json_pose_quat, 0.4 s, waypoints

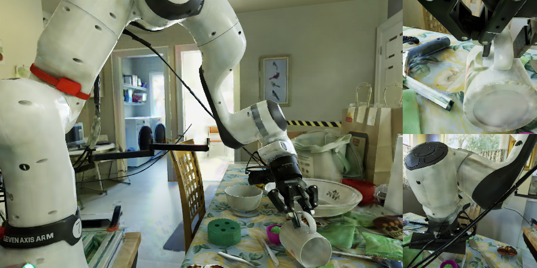R 554 98 95, 8 -60 -80, -99 -12 -1, 30. Camera 269 -479 375, 7 99 -9, 100 -7 -3
{"arm": {"position": [0.554, 0.098, 0.095], "rotation": [0.209, 0.710, -0.628, 0.242], "gripper": 0.030}}

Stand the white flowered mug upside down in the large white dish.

{"arm": {"position": [0.554, 0.100, 0.096], "rotation": [0.295, 0.662, -0.609, 0.323], "gripper": 0.029}}
